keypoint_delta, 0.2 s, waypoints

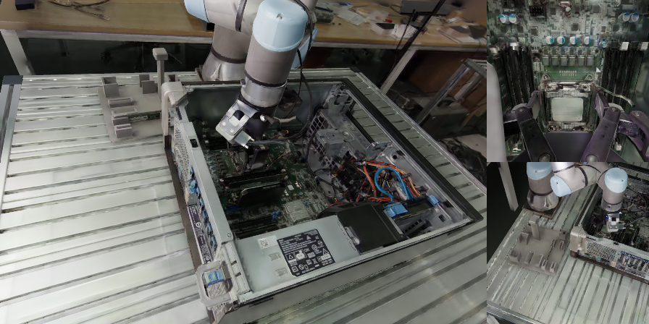R 89 452 423, 0 100 0, -36 0 93, 69. Camera 486, 15 73 67, 98 -20 0

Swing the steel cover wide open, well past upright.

R501500500498500504501500495
